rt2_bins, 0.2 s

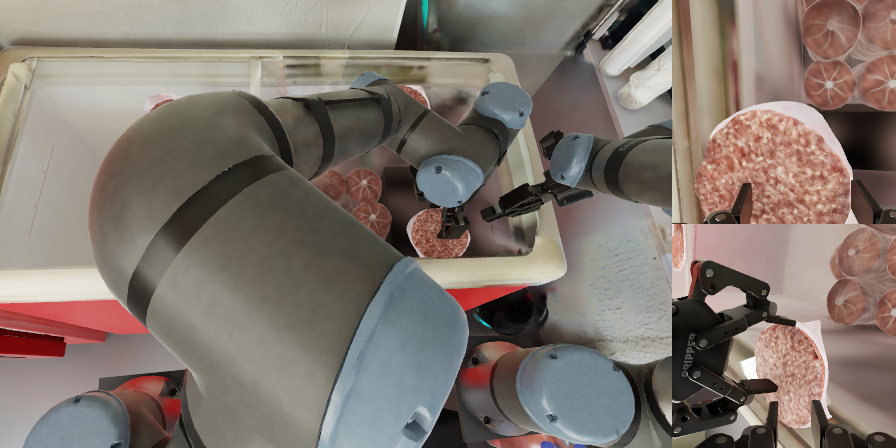R 311 -338 34, -12 78 -62, 10 -61 -79, 26. L 322 -252 -12, -18 1 -98, 98 -5 -18, 71. Camera 56 41 722, 35 -10 -93, -10 -99 7

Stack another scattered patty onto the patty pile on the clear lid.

0 126 135 128 128 128 128 179 127 128 128 128 128 128 51
